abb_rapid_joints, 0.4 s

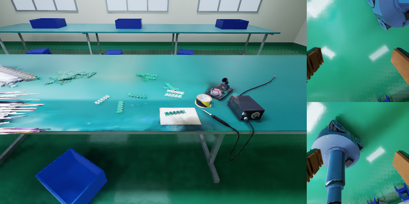R joints 63 4 -115 -59 -127 -93, 297 -490 173, -31 7 -95, -70 -69 18, 68. L joints -68 4 -116 -123 130 -4, 302 491 170, -29 -4 -96, -60 -77 21, 68. Base. Head 0 35. Camera 295 2 515, 82 0 -57, 0 -100 0
T_ROB_R: MoveAbsJ [63.2,3.8,-114.8,-59.1,-127.2,-92.8], vmax, fine, tool0;
T_ROB_R: g_MoveTo 68.0;
T_ROB_L: MoveAbsJ [-68.0,4.1,-115.9,-123.4,130.3,-4.1], vmax, fine, tool0;
T_ROB_L: g_MoveTo 68.0;
Set_base [0.0,0.0,0.0];
Set_head [0.0,34.9];

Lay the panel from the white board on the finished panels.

Set_base [19.5,-0.9,0.0];
